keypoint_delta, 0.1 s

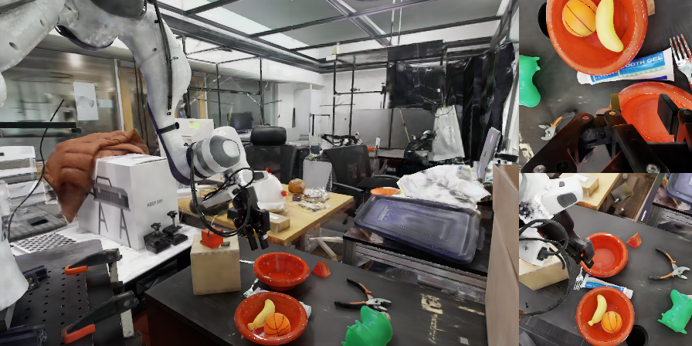R -9 358 715, 28 92 -29, -64 40 65, 42. Camera 525, 0 21 98, 100 2 0

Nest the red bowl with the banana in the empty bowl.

R464508467497504507500498499
